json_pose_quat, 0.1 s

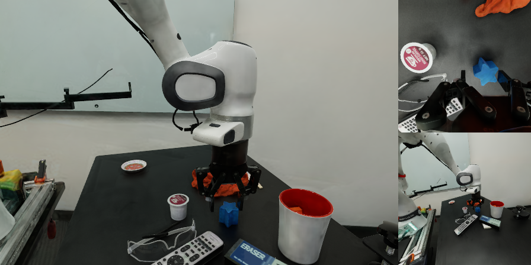R 517 -98 43, -2 0 -100, 97 -22 -3, 62. Camera 322 -488 346, 31 91 -28, 95 -32 0
{"arm": {"position": [0.517, -0.098, 0.043], "rotation": [0.009, -0.781, -0.624, 0.009], "gripper": 0.062}}

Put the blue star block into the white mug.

{"arm": {"position": [0.523, -0.098, 0.037], "rotation": [0.000, -0.776, -0.630, -0.001]}}
